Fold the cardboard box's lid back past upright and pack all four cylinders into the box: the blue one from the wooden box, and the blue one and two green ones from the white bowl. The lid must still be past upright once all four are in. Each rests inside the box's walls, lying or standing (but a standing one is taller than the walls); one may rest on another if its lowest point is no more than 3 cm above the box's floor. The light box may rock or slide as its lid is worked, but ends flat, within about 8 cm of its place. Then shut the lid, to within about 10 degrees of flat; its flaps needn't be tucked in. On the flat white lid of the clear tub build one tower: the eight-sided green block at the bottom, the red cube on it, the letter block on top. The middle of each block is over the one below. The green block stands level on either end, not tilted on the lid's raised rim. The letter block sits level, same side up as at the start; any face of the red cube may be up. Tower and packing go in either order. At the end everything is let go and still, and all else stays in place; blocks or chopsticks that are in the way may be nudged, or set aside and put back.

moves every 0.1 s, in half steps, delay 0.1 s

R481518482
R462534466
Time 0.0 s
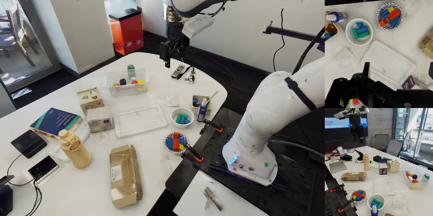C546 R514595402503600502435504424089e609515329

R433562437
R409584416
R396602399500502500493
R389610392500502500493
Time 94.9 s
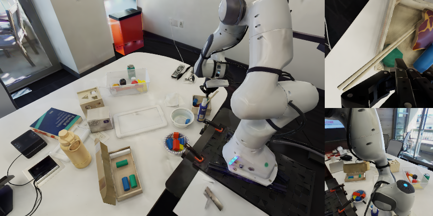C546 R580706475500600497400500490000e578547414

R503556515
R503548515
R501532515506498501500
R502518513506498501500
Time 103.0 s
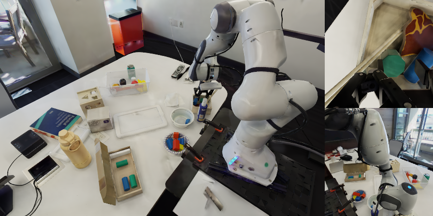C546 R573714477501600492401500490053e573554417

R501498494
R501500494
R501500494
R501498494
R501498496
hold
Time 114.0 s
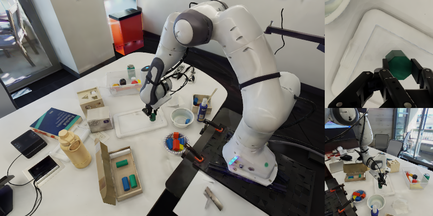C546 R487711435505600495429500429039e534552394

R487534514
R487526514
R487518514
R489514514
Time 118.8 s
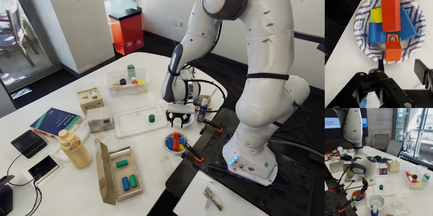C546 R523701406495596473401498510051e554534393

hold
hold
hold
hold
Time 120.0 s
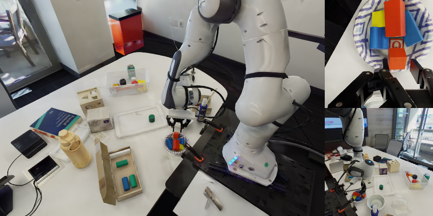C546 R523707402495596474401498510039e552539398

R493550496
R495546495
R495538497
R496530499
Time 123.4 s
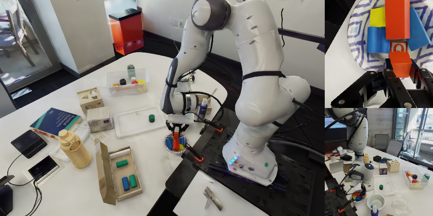C546 R522716401495596474400497509030e549546403

R510456502
R508442500
R507428497
R505424495
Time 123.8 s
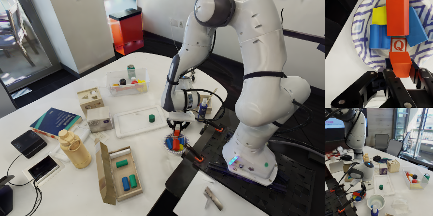C546 R523712403495597475400497509030e551543401

R504422493
R504442493
R504464491
R504482491
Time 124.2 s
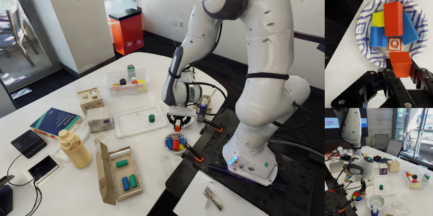C546 R523701403495597475400497509030e554534394

R504494491
R502500492
R501500494
hold
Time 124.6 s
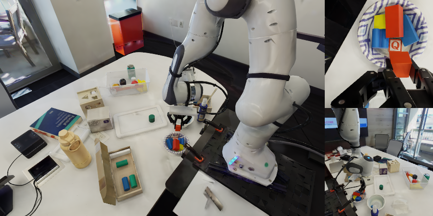C546 R524700402495597475400497509030e555532392

hold
R496498501
R495498503
R495500505
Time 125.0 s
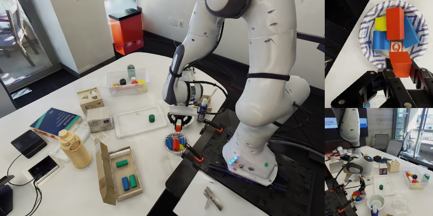C546 R524700401495596474400498509030e555532392

R497500504
hold
hold
hold
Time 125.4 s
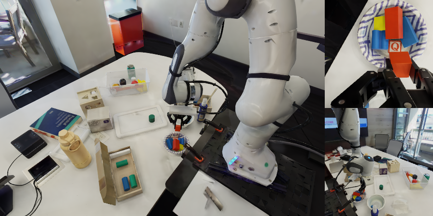C546 R524700402495596474400497509030e555532391

hold
R480484518
R458468534
R421458570504498501490
R389454594510498500490
R366470616537494497490
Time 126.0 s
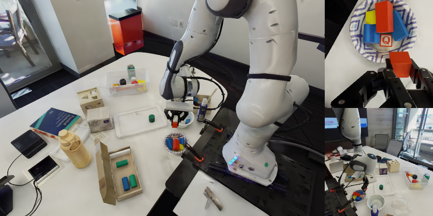C546 R517696408494596474401497510030e554531389

R354490625560490494490
R360518616573488490490
R364542607577486491490
R391564586563488492490
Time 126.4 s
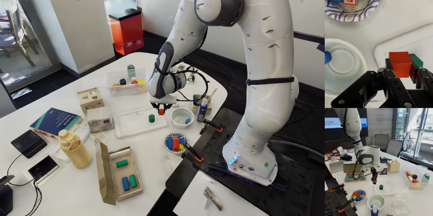C546 R498690426497600500400497505030e543532380

R417574577550490494490
R455564562532492494490
R479548551521494496490
R492530537513494498490
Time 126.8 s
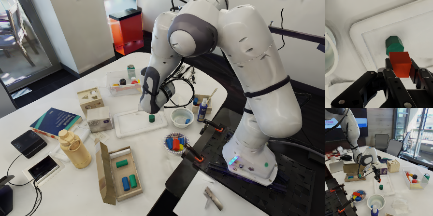C546 R486697433500598522400500502030e526542369

R497518526508496502490
R495512515506496501490
R494512509504496501490
R497514505
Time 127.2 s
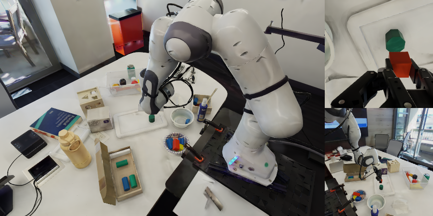C546 R485698437501597525400500501030e523545369

R499514504
R500510502
R500504502
hold
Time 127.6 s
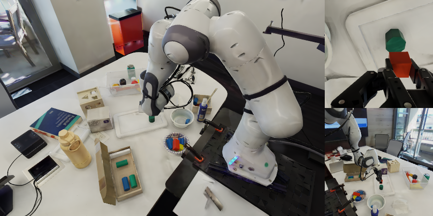C546 R485700437501597526400501500030e522547369

hold
hold
hold
R503498496
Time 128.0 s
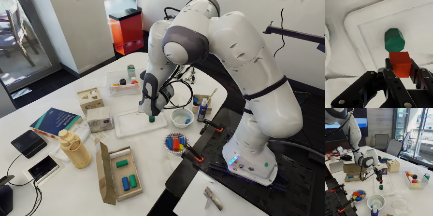C546 R485700438500596526400500500030e522547369

R503498496
R501498496
R501498496
R501498496
R499520496502500500490
R497540495
R497550495
R498554500
R497550505
R496546507
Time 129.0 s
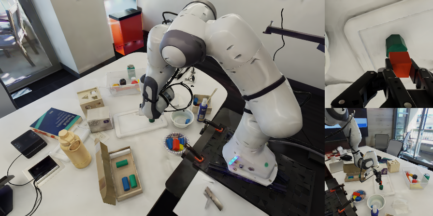C546 R485705436501597526400501500030e520550370

R494534509
R494524509
R494516507
R494510507
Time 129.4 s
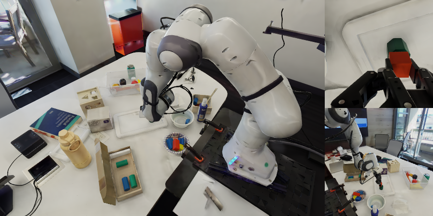C546 R485709436501597526400501500030e519554371

R495508505
R497508505
R497508504
R500506502
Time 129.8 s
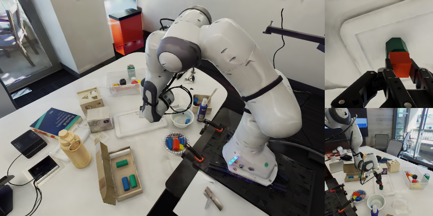C546 R485709437500596527400500500030e518555371

hold
hold
hold
hold
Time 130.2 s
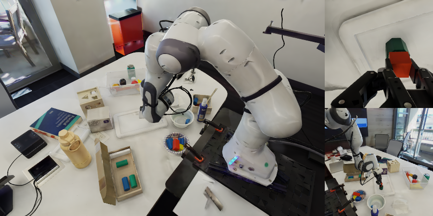C546 R485710437500596527400500500030e518556371

hold
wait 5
R500496498500498500526
R500496498500498500526
R500496498500498500526
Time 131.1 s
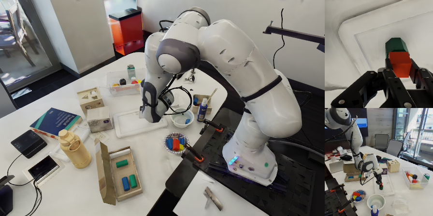C546 R485710437500596527400500500030e518556371

R500498498500498500518
R502498498500500500508
hold
hold
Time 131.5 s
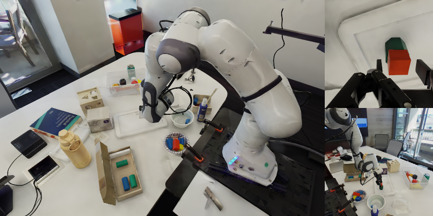C546 R485710437500596527400500500056e518555371

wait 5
R503476496
R503454496
R503424495
R507404495
R532402472
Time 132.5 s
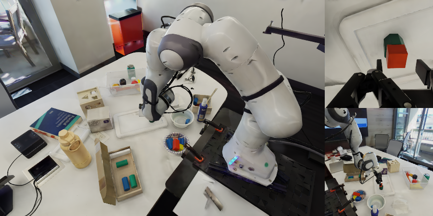C546 R484705437498596528400498500056e520551370

R555408448
R596446411489502496500
R628480385480504496500
R631510388465508499491
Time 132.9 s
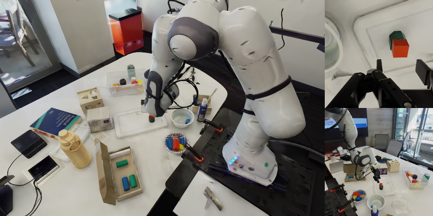C546 R491694431499596526400499500056e526540366

R606516411463508503491
R591520435456512505493
R568510457458512508500
R574526450450512506500
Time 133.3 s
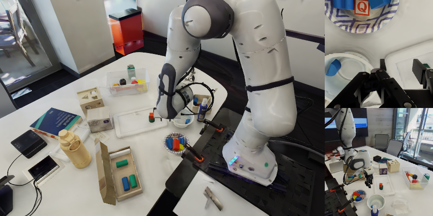C546 R508698415500600508400500505046e537534376

R582540437442514504500
R571548441451512502500
R557554450463510503500
R528546465477506501500
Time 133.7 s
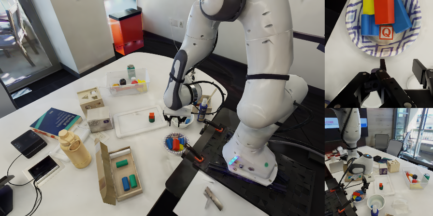C546 R520702408497599484401499511046e552534393

R504536472486504499500
R491524484490502500500
R485514493494502499500
R487512502
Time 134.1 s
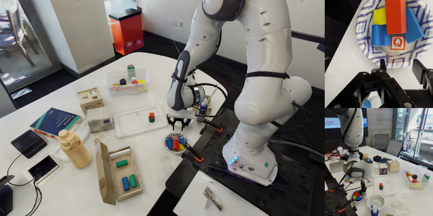C546 R524705403497597478401500512046e556537398

R491512504
R493512503
R496512501
R498508500
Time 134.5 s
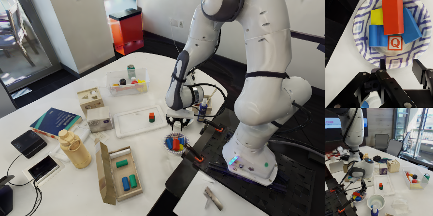C546 R523706404497597477401500513046e555538399

R500504500
hold
hold
R504498501
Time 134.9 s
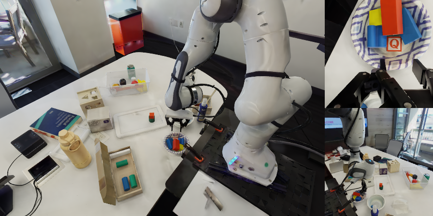C546 R522707403497597475401500513046e555539400

R504498501
R504498501
hold
hold
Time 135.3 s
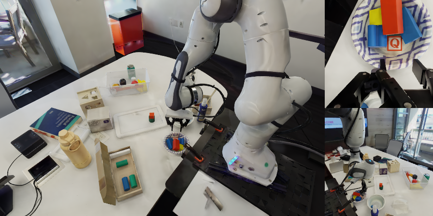C546 R522707404497597476401500514046e555539400

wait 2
R499512496500498500491
R498526491500498500491
R498536487500498500493
R496544489
R493548494
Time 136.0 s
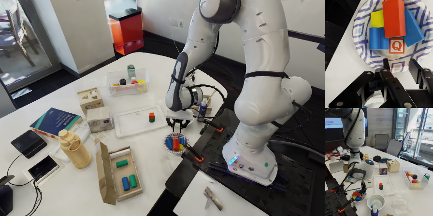C546 R523709402498597474401501514037e554540401

R490548498
R489538502
R491528504505498503500
R491518506505498503500
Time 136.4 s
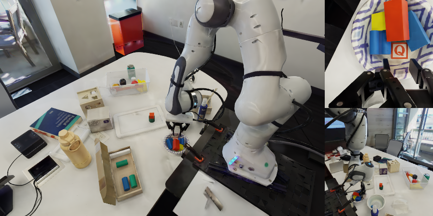C546 R523713401498596474401502514037e552544403

R493514507505498503500
R493510507
R493510507
R495510505
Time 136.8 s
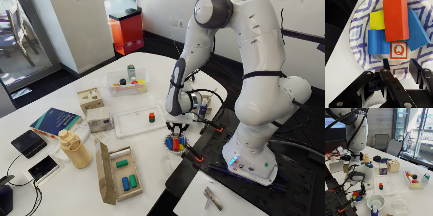C546 R522714401497597475401501514037e552546404

R497508504
R500506502
hold
hold
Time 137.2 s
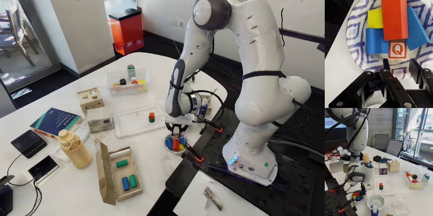C546 R522716401497597476401500513037e551547404

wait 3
R500504500
R498512500
R496520497
R496526497
R496528497
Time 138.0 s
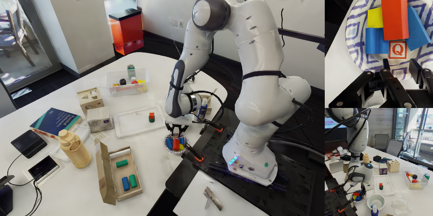C546 R522716401497597476401500513037e551548405

R496528497
R499526496
R501524494
R501518496
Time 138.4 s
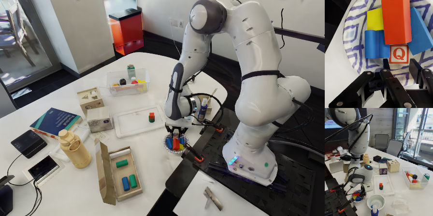C546 R522720400497597476401500513037e549551406

R500512498
R500506500
R500504500
hold
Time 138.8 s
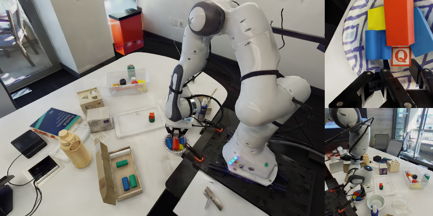C546 R522721400497597476401500513037e548553407

hold
R500502500500500500463
R498502500500500500463
R500502500500500500466
R500500500500500500471
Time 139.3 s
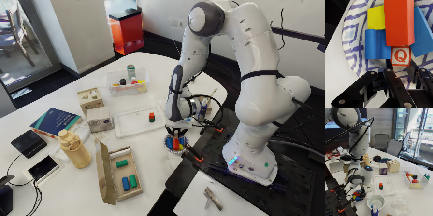C546 R522722400497597476401500513029e548553407

R500500500500500500471
R500500500500500500471
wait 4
R502490500
R504480501
R507466504
R509452504
R511430504
R512412500
R515402497
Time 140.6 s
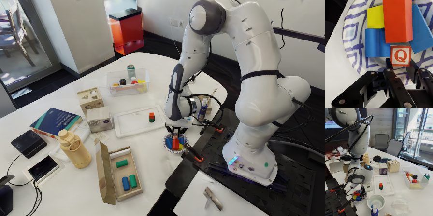C546 R521719401496597477401499512029e549550406

R514400491
R515418487494502499490
R515440485494502499490
R516458483495504497490
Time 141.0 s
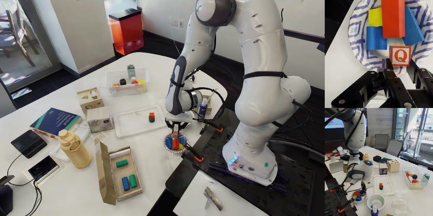C546 R521711403496598478401499511029e552542401

R514470482495504497490
R514476482494504499490
R511476484494504499490
R509478487496504499490
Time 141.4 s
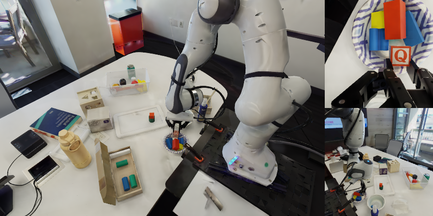C546 R522708402497597477401499511029e553540400

R505480495
R502488498
R500494498
hold
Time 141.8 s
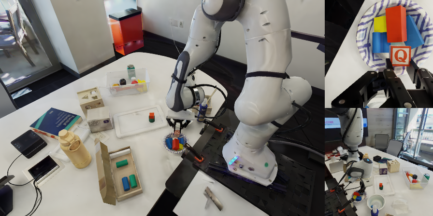C546 R523705401497597476401500512029e555537398

R498504500
R498506502
R498506502
R498506502
R498506502
R498506502
R498506502
R498506502
R484488517
R469470532
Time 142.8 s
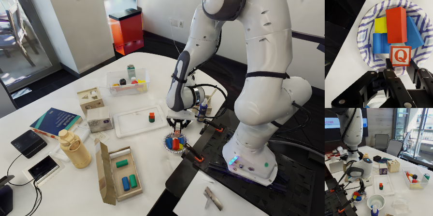C546 R523705401497597476401500512029e556537398

R443448560
R422430582
R402420602500490498490
R389420614500482498490
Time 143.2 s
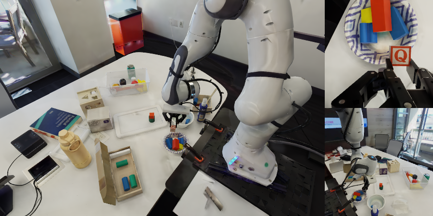C546 R516700409496597475401499513029e556535396

R383436621501476496490
R383454625501476496490
R392482619501482496490
R400508612501488496490
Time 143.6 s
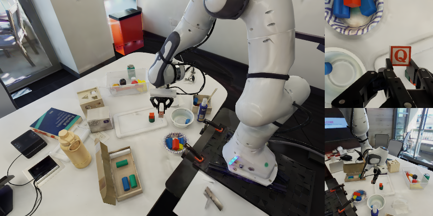C546 R498689426497597475400498504029e554534394

R420534590501492494490
R439550571499494494490
R463546543501496494490
R478534526501496494490
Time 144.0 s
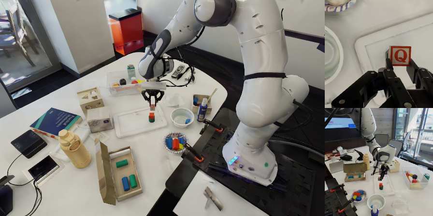C546 R486690438497597474400498501029e549541398

R491520514501496494490
R498508510503496495490
R500504508503496495490
R500502508503496495490
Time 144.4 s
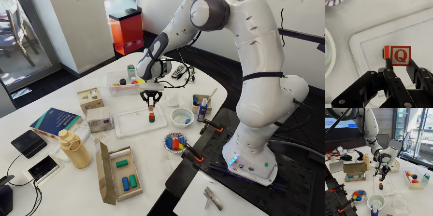C546 R484693440497596474400498501029e547545401

R501502504503496495490
R500504502
R500504502
R502504500
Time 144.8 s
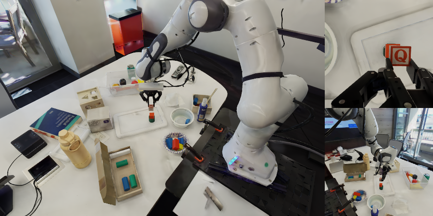C546 R484693440500597475400500499029e546545400

hold
hold
hold
hold
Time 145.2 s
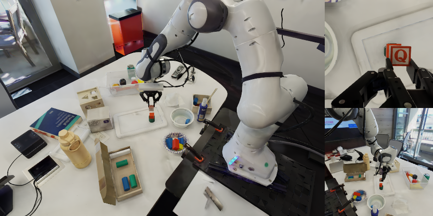C546 R485693440501597475400501499029e546546400

hold
R498520498
R497542493
R497550495
R494550499
R491546502
R491538504
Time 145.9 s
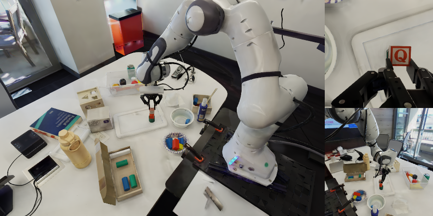C546 R486698439502596474400502499029e545549401

R493526505
R493516507
R493508507505500503490
R493504507505500503490
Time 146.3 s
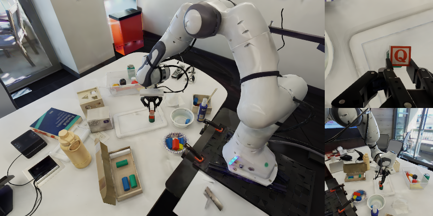C546 R486703439502596473400502500029e544552403

R493504507
R495504505
R497504504
hold
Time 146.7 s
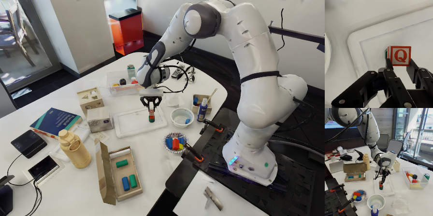C546 R485703440501597475400501500029e543552403

hold
hold
hold
R503498496
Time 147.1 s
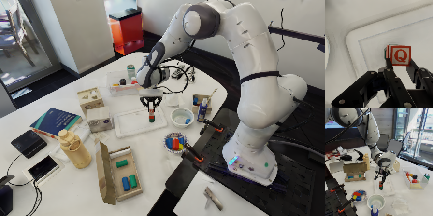C546 R484703440500597476400500500029e543552403

R503498496
R503498496
R503498496
R503498496
R503498496500500500526
R503498496500500500526
R503498496500500500526
R500496500500500500518
